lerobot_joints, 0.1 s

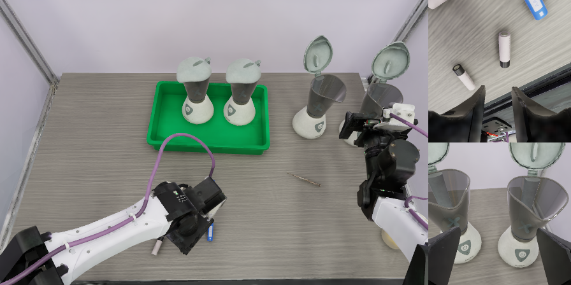R joints -12 83 38 46 -3 -3, 441 -394 213, 99 -16 2, -16 -99 5, 88. L joints -53 95 67 -57 -1 -13, 163 82 68, 7 -6 -100, -64 -77 0, 28. Camera -3 7 850, 50 -1 -86, -1 -100 1
{"right_j1.pos": -12.2, "right_j2.pos": 83.3, "right_j3.pos": 38.0, "right_j4.pos": 46.2, "right_j5.pos": -2.6, "right_j6.pos": -3.1, "right_grip.pos": 99, "left_j1.pos": -52.7, "left_j2.pos": 95.4, "left_j3.pos": 67.0, "left_j4.pos": -56.5, "left_j5.pos": -1.3, "left_j6.pos": -12.8, "left_grip.pos": 32}

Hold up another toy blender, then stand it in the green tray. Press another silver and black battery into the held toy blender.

{"right_j1.pos": -17.2, "right_j2.pos": 89.1, "right_j3.pos": 32.6, "right_j4.pos": 55.3, "right_j5.pos": -8.1, "right_j6.pos": -3.2, "right_grip.pos": 100, "left_j1.pos": -52.7, "left_j2.pos": 95.4, "left_j3.pos": 67.0, "left_j4.pos": -56.5, "left_j5.pos": -1.3, "left_j6.pos": -12.8, "left_grip.pos": 31}
